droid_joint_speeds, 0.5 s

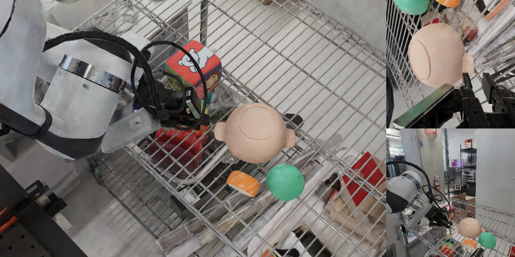R joints 18 46 -5 -109 -92 143 56, 649 54 36, 51 -53 -68, -46 49 -74, 22. Camera 338 -246 837, 32 33 -89, 71 -70 0

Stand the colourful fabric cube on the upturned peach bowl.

[0.01, 0.00, -0.01, 0.00, 0.02, 0.01, -0.01, 0.76]
